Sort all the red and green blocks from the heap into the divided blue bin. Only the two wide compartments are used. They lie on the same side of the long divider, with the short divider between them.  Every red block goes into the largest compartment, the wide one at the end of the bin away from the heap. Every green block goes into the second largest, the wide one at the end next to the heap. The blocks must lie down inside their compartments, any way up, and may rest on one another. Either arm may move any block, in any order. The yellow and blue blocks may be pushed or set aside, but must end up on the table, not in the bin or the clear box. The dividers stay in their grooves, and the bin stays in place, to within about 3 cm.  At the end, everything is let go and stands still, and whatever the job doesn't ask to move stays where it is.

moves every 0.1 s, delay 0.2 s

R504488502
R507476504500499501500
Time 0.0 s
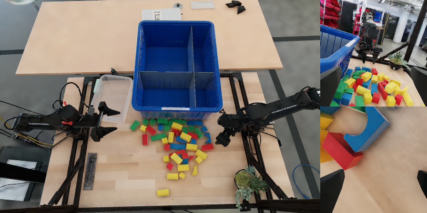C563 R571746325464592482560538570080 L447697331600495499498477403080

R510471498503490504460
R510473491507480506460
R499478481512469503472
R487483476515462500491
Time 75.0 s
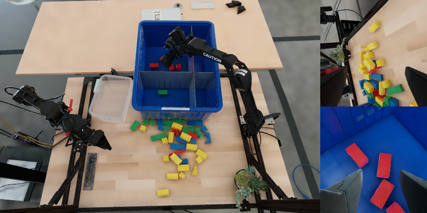C563 R504711439452575546562491578039 L438702301571557458447582523067

R521471437502493494500
R523481434505490491500 L506506503497493506473
R524487432505488491500 L512511506494486511473
R524493431504487492500 L520519510489476517482
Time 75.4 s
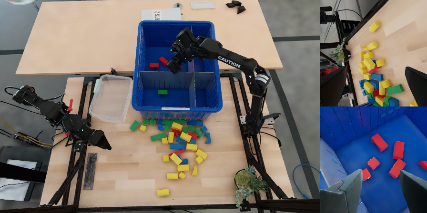C563 R512696415451577542555490583039 L439702301571557458446582521062

R525497431504486492500 L526526512487469521500
R526501431503485494500 L530529514484463522500
R526502431502484496500 L531530515483460521500
R526503431500483498500 L532530515483458518500
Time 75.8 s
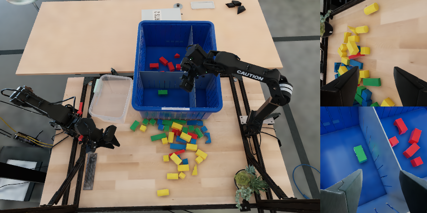C563 R522692387452579538537479591039 L447710305567569473427567486040

R526502430499482500500 L533531516483456516500
R528504430499479503500 L535533516483456512500
R528505431499477505500 L535533518483455510500
R529508431498474507500 L536533519482455507500
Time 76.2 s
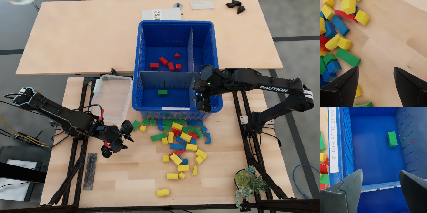C563 R534693359445579525513478597039 L460724312559581494439539431040

R529509431497472508500 L537533521482455505500
R530511433496470510500 L536528521483460502500
R531511433494469512500 L532524520485465501500
R529509441492472512500 L524519516488475501500
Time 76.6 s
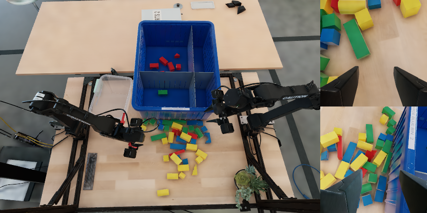C563 R546696332432574499479481596039 L474737321551586508491515402040

R526508449492474511500 L518514512491481500500
R519506463494481508500 L509507506495491500500
R515504472495485506500 L503503502
R507501487497493503500
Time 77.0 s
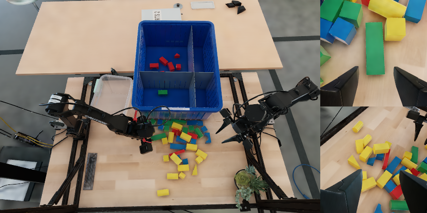C563 R557699311428562468449485585039 L482744327547587513522502403040

R502501496
hold
hold
hold
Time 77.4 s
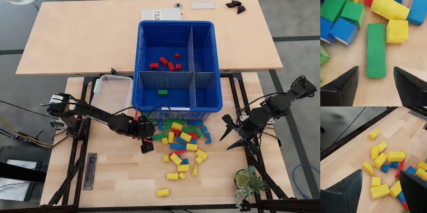C563 R561700304430557456439486578039 L483744328547587512525500403040

hold
L503507500
L508513501
L510518502
L511518502
L510516502500500499500
L509513502
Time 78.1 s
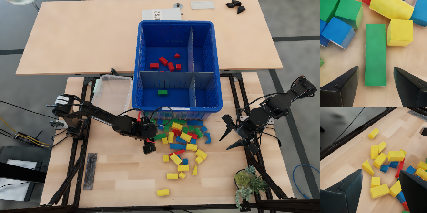C563 R561700304430557456439486578039 L486750328547587512525500403040

L504507501500500500473
L501502500500500500473
L500500500500500500483
L500501500500500500487
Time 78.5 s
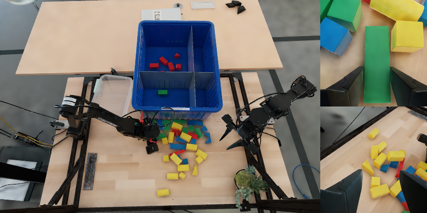C563 R561700304430557456439486578039 L488754329548587513525500403029

L500501501500500500487
L500500500500501500487
hold
hold
hold
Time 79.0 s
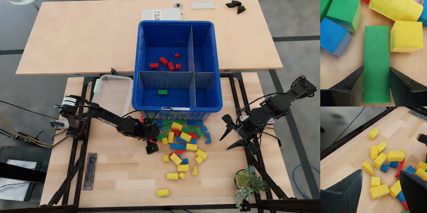C563 R561700304430557456439486578039 L489754329548587512525500403027

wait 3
L497486499
L495473498
L498453494507497499490
L500440489514494499490
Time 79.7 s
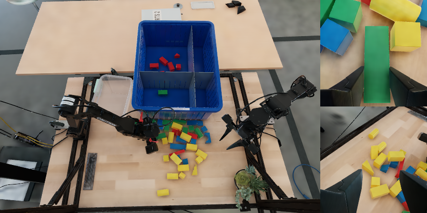C563 R561700304430557456439486578039 L488751329547587512524500403027

L505429491520496500490
L510427496521499502490
L515427509513503503490
L517431518504504503490
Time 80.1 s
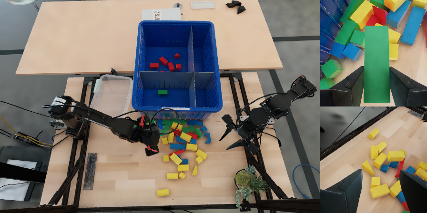C563 R561700304430557456439486578039 L489727325545583531528520406027

L518442531496498499490
L517450537492491495490
L518467550486478491490
L519479559481469488490
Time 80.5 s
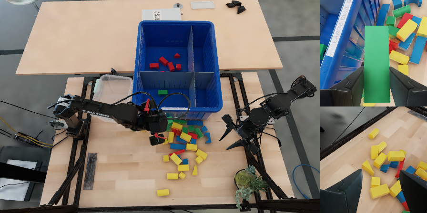C563 R561700304430557456439486578039 L496702334544583535528524407027

L518502562480465489490
L517516560481466490490
L517536553482468492490
L517546549482469492490
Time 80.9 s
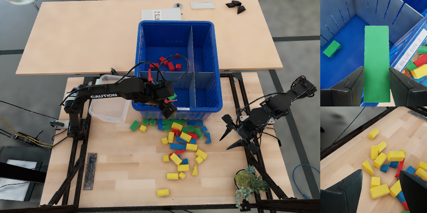C563 R561700304430557456439486578039 L502697358542584534566497425027

L516557541488476496490
L516560535493483499490
L515563528506498506490
L514564523515508511490
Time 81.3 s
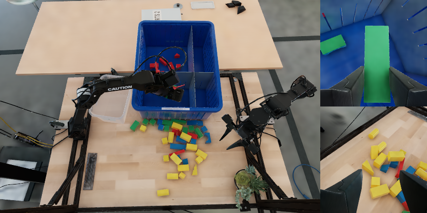C563 R561700304430557456439486578039 L508717377537587533588479458027

L512556515515511511490
L509547511510508508490
L507532509504504503490
L505524507
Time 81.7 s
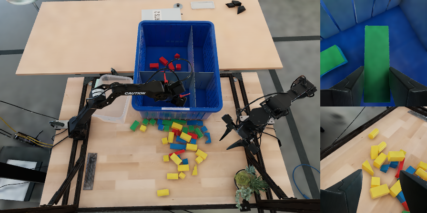C563 R561700304430557456439486578039 L511739384529586542586495450027

L502511504500500500514
L501502501500500500514
L500499499500500500511
hold
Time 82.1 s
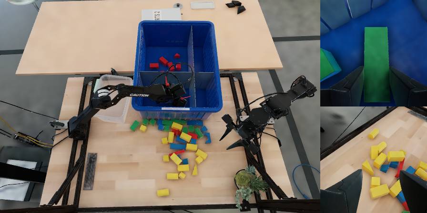C563 R561700304430557456439486578039 L513749387528586543585499447033

hold
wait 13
L497487497
L495474494
L489456490494494495509
